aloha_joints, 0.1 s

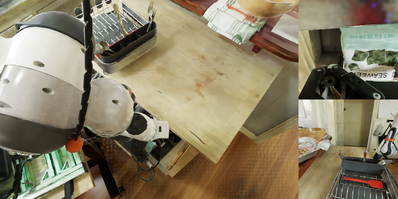R joints -55 46 17 -143 -6 196 -54, 390 -212 -104, 25 8 -97, -26 96 1, 79. Camera 242 -433 778, 22 40 -89, 88 -48 1
[-0.968, 0.806, 0.299, -2.495, -0.099, 3.427, -0.946, 0.92]

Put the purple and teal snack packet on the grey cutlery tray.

[-0.975, 0.831, 0.298, -2.474, -0.100, 3.437, -0.965, 0.92]
